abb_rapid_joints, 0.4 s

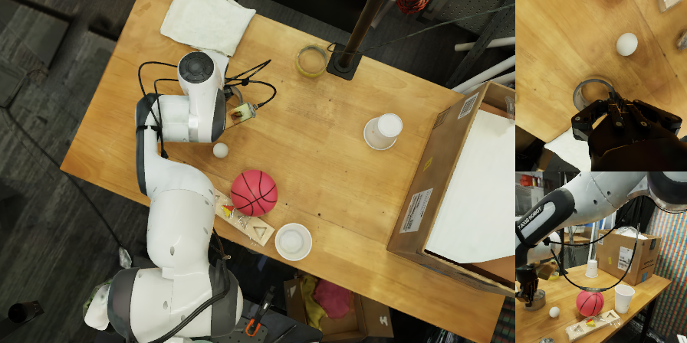R joints 17 31 3 -99 -1 131 -28, 632 232 39, 1 1 -100, -74 67 0, 8. Camera 368 -11 1361, 12 5 -99, 39 -92 0
MoveAbsJ [17.4,31.1,3.0,-98.5,-1.0,130.7,-27.8], vmax, fine, tool0;
g_MoveTo 8.0;

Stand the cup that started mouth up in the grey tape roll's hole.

MoveAbsJ [17.5,31.2,2.9,-98.3,-1.0,129.8,-27.8], vmax, fine, tool0;
g_MoveTo 25.7;
